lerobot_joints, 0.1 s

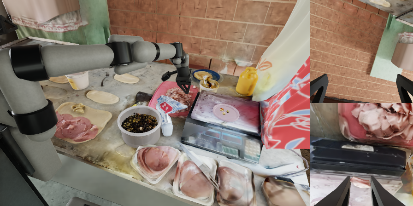R joints -83 39 -92 -32 1 -17 -66, 512 -478 156, 2 -27 -96, 100 8 0, 26. L joints 34 68 128 -141 18 -47 -79, 273 257 444, 94 5 -35, -16 94 -29, 89. Camera -285 -588 681, 75 26 -61, 33 -94 0
{"right_j1.pos": -82.5, "right_j2.pos": 38.8, "right_j3.pos": -91.7, "right_j4.pos": -31.6, "right_j5.pos": 1.5, "right_j6.pos": -17.1, "right_j7.pos": -66.4, "right_grip.pos": 28, "left_j1.pos": 33.9, "left_j2.pos": 68.2, "left_j3.pos": 127.5, "left_j4.pos": -141.3, "left_j5.pos": 18.0, "left_j6.pos": -47.2, "left_j7.pos": -79.0, "left_grip.pos": 99}

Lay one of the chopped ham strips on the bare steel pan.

{"right_j1.pos": -82.3, "right_j2.pos": 42.2, "right_j3.pos": -91.7, "right_j4.pos": -29.2, "right_j5.pos": -3.4, "right_j6.pos": -26.6, "right_j7.pos": -61.6, "right_grip.pos": 27, "left_j1.pos": 33.9, "left_j2.pos": 68.2, "left_j3.pos": 127.5, "left_j4.pos": -141.3, "left_j5.pos": 18.0, "left_j6.pos": -47.2, "left_j7.pos": -79.0, "left_grip.pos": 99}
